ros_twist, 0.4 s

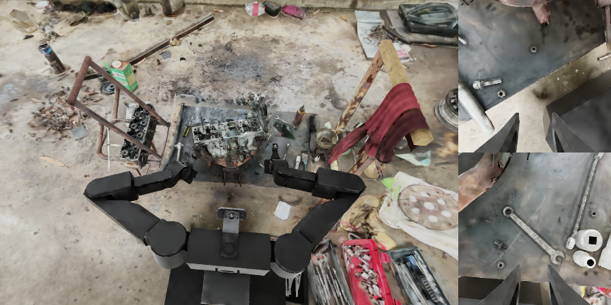R 450 -177 111, 46 4 -89, 10 -99 1, 26. L 371 213 101, 32 -19 -93, -50 -86 0, 32. Camera -180 -4 1205, 54 4 -84, 9 -100 1

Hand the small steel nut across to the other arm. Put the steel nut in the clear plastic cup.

right_twist: {linear: {x: -0.058, y: 0.088, z: -0.051}, angular: {x: 0.01, y: 0.02, z: 0.21}}
right_gripper: {position: 0.027}
left_twist: {linear: {x: 0.050, y: 0.085, z: -0.040}, angular: {x: 0.02, y: 0.05, z: 0.10}}
left_gripper: {position: 0.034}
